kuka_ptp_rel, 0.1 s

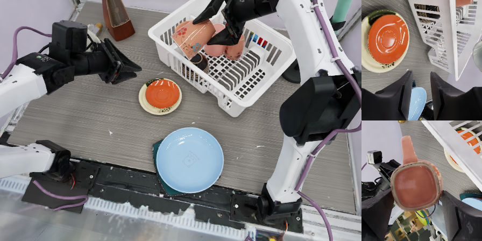R joints 18 116 122 -64 -41 43, 389 -43 269, 19 75 -63, -13 -62 -77, 65. L joints -15 64 43 -16 17 -64, 294 142 172, 66 -49 -58, 32 -52 80, 26. Camera -98 -68 715, 43 8 -90, 19 -98 1

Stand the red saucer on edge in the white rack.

R: PTP_REL {A1 -0.51, A2 0.13, A3 -0.83, A4 2.20, A5 2.42, A6 -8.29}
R: GRIP(24.3)
L: PTP_REL {A1 1.13, A2 3.74, A3 -1.05, A4 2.12, A5 1.53, A6 3.13}
L: GRIP(25.5)
